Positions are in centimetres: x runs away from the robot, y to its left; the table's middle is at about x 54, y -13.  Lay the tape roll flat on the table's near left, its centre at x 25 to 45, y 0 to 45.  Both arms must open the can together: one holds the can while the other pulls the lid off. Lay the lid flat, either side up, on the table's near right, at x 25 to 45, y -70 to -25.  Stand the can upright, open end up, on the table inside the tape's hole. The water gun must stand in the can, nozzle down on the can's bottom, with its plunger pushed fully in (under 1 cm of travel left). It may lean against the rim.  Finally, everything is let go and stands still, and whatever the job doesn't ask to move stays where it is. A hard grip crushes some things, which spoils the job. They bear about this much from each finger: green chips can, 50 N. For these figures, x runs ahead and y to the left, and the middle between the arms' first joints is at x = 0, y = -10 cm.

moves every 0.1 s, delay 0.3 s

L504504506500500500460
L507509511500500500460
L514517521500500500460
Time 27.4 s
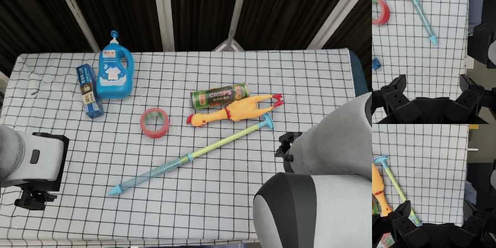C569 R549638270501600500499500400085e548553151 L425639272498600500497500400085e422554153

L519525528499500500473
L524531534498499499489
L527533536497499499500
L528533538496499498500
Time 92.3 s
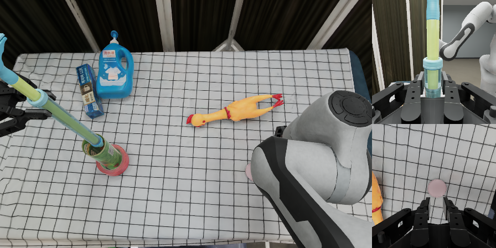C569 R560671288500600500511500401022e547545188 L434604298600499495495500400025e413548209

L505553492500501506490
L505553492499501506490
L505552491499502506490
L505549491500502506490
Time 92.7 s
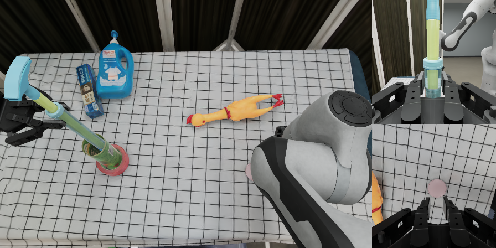C569 R560671288500600500511500401022e547545188 L435618298600500495495501400025e412550216

L504545491500502506490
L504539491500502506490
L503528490500502505490
L502523490500502505490
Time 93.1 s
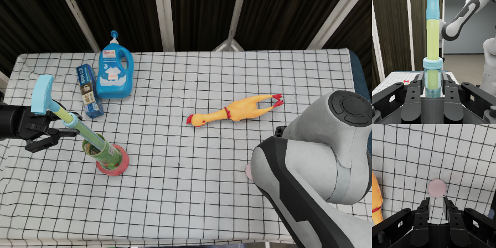C569 R560671288500600500511500401022e547545188 L436631298600502496496500400025e412552222

L502520490500502505490
L502520490500502505490
L502520490500502505490
L502520489500503505490
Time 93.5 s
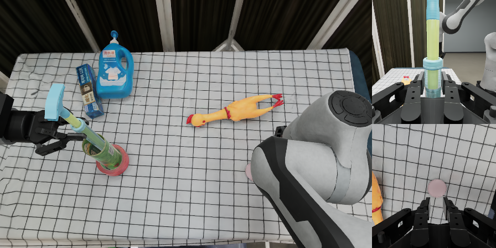C569 R560671288500600500511500401022e547545188 L437637298600503496496500400025e412554226

L502519489500503505490
L502519489500503505490
L502518490500502505490
L501515490499502504490
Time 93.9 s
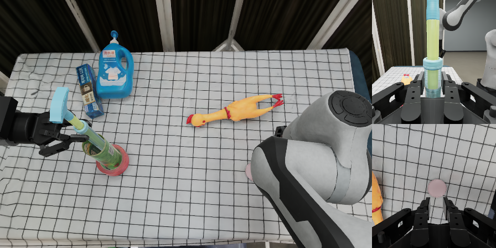C569 R560671288500600500511500401022e547545188 L437640298600504496496500400025e412555227

L501512490499502504490
L501509490500502504490
L501508490500502504490
L501507490500502504490
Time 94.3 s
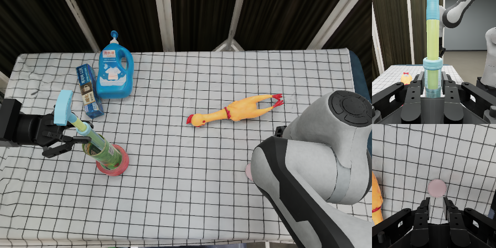C569 R560671288500600500511500401022e547545188 L437642298600504496496500400025e412556228

L501507490500502504490
L501506491500502503490
L502503493
L502500495
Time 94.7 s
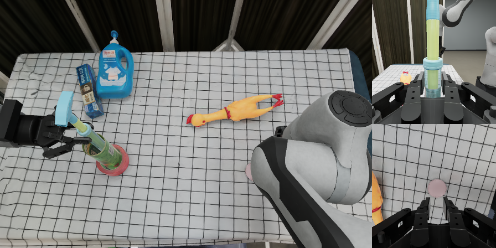C569 R560671288500600500511500401022e547545188 L437644298600506495495500400025e412556229

L501500496
L501500497
L501500498
hold
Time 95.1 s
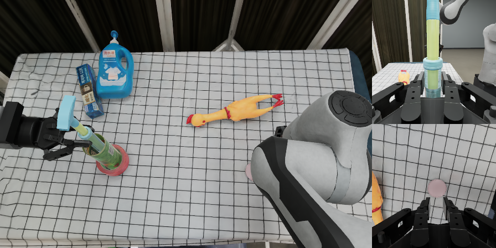C569 R560671288500600500511500401022e547545188 L437644296600507494494500400025e412556228

hold
hold
hold
hold
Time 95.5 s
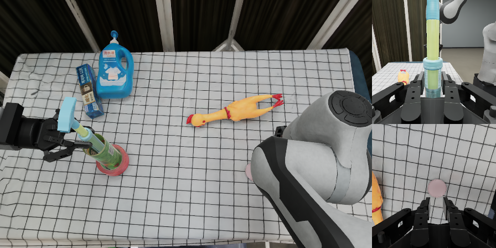C569 R560671288500600500511500401022e547545188 L438644296600507494494500400025e412555228

R500500500500500500540 L500500501499500500540
R500500500500500500540 L500499501499500500540
R500500500500500500540 L494497501499500500540
R500500500500500500540 L488495502500500500540
R500500500500500500537 L478490503500500500538
